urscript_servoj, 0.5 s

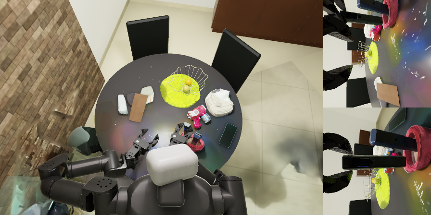R joints -8 -17 48 -129 136 -30 100, 412 -128 249, 78 -46 -42, 47 88 -8, 43. L joints -45 72 -86 -142 -114 -8 -45, 382 79 229, 75 -44 -50, 51 86 1, 61. Camera -19 25 1364, 45 0 -89, -1 -100 0
servoj([-0.1344, -0.2984, 0.8398, -2.2581, 2.3685, -0.5322, 1.7525]) # right
rq_move(136) # right
servoj([-0.7906, 1.2498, -1.4974, -2.4813, -1.9831, -0.1388, -0.7921]) # left
rq_move(88) # left

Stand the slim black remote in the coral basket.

servoj([-0.0600, -0.2796, 0.7909, -2.2901, 2.4303, -0.5672, 1.6930]) # right
rq_move(255) # right
rq_move(84) # left
